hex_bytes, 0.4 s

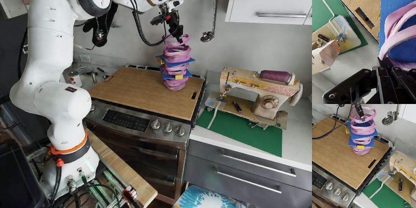R 138 258 981, 42 90 -10, -39 28 88, 6. Camera 646, -1 59 81, 100 2 0

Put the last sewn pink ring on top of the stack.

88F8848C887A898965FFF
